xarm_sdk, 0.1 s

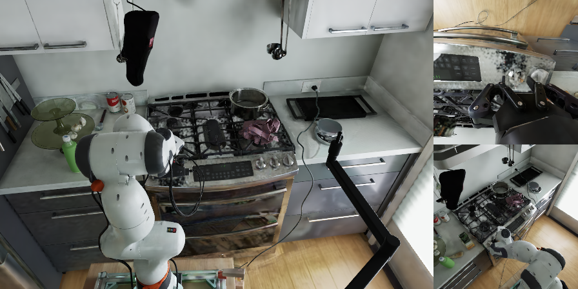R 479 -17 49, 37 4 -93, -13 99 -1, 61. Camera -508 -210 1044, 76 -2 -65, -2 -100 0
arm.set_servo_cartesian([478.7, -17.0, 49.5, -179.2, 21.7, -172.1])
arm.set_gripper_position(592)

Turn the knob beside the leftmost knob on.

arm.set_servo_cartesian([487.0, -19.3, 35.5, -179.7, 20.7, -173.4])
arm.set_gripper_position(587)
